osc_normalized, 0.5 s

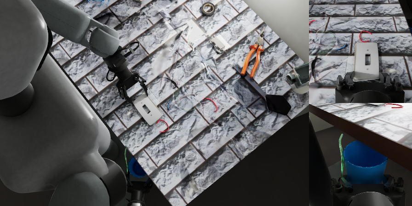R 88 -196 -117, 54 61 -58, 75 -66 0, 79. L 247 -5 12, 1 -63 -77, -100 0 -1, 65. Camera 106 -268 1149, 15 18 -97, 78 -63 0

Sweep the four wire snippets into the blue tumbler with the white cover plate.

[0.000, 0.000, 0.000, 0.000, 0.000, 0.000, 0.15, 0.002, -0.298, 0.003, 0.014, 0.002, 0.004, 0.47]
